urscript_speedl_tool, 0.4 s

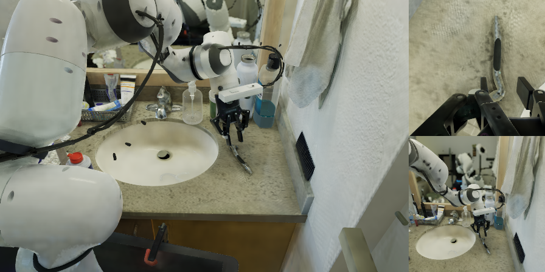R 110 661 769, 21 88 -44, -90 -1 -44, 40. Camera 714, 1 64 77, 100 -1 0

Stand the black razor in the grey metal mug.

speedl(in_tool([0.003, -0.004, 0.029, 0.00, 0.00, 0.00]), a=5)
rq_move(138)
